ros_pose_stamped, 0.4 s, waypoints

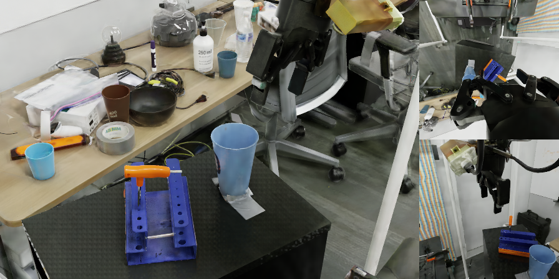R 378 -47 327, 10 23 -97, 1 97 23, 88. Camera 1 507 727, 55 -60 -58, -74 -67 0
pose: {position: {x: 0.3778, y: -0.0467, z: 0.3274}, orientation: {x: 0.012, y: 0.992, z: 0.117, w: 0.047}}
gripper: {position: 0.0882}

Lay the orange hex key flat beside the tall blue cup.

pose: {position: {x: 0.4066, y: -0.0364, z: 0.3077}, orientation: {x: 0.050, y: 0.991, z: 0.127, w: -0.013}}
